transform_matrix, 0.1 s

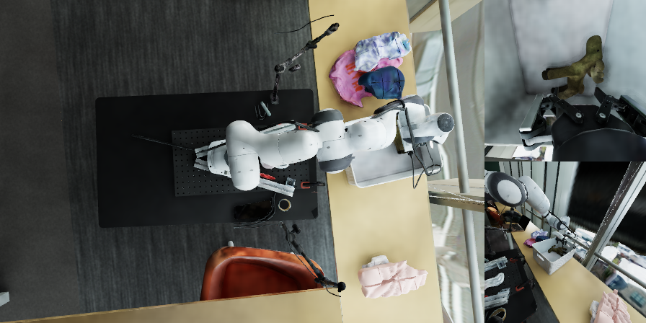R 733 120 92, 0 0 -100, -25 97 0, 88. Camera -11 -52 2008, 1 2 -100, 100 1 1
matrix: -0.967 -0.254 -0.004 0.733 -0.254 0.967 0.003 0.120 0.004 0.004 -1.000 0.092; gripper: 0.088

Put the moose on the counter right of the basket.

matrix: -0.967 -0.255 0.004 0.744 -0.255 0.967 0.001 0.124 -0.004 0.000 -1.000 0.057
